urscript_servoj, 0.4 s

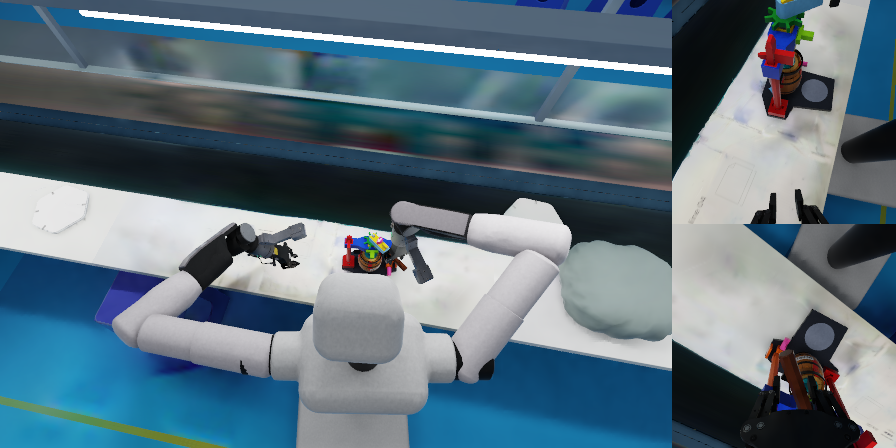R joints 122 36 -128 -110 -6 -48 56, 340 -123 217, 0 -1 -100, -42 91 -1, 33. L joints -86 80 104 -114 -41 28 -47, 354 212 164, 12 -48 -87, -97 -24 -1, 23. Camera -113 34 1297, 47 3 -88, 2 -100 -2
servoj([2.1266, 0.6200, -2.2266, -1.9272, -0.1102, -0.8329, 0.9687]) # right
rq_move(134) # right
servoj([-1.4967, 1.3983, 1.8110, -1.9934, -0.7206, 0.4939, -0.8202]) # left
rq_move(172) # left

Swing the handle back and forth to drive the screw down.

servoj([2.0919, 0.6481, -2.1976, -1.9084, -0.1340, -0.8768, 0.9812]) # right
rq_move(135) # right
rq_move(171) # left
